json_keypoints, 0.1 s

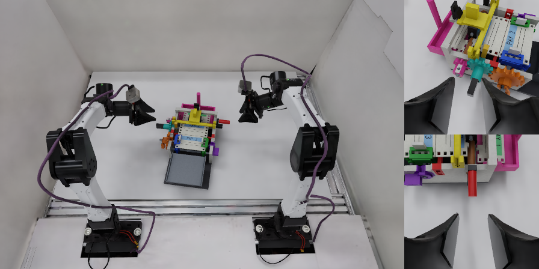R 397 -174 172, 13 81 -57, 99 -15 1, 38. L 407 174 173, 19 -95 -24, -98 -19 -1, 37. Camera -170 -14 946, 53 -1 -85, -1 -100 0
{"right": {"points": [381.9, -271.5, 240.1, 368.9, -169.5, 171.8, 426.1, -178.3, 172.2]}, "left": {"points": [384.6, 288.0, 202.1, 379.2, 168.3, 172.5, 435.6, 179.5, 173.1]}}

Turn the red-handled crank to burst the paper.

{"right": {"points": [382.2, -271.3, 237.3, 369.0, -169.7, 168.5, 426.1, -178.7, 168.5]}, "left": {"points": [384.9, 287.9, 202.4, 379.3, 168.3, 172.6, 435.9, 179.4, 173.3]}}
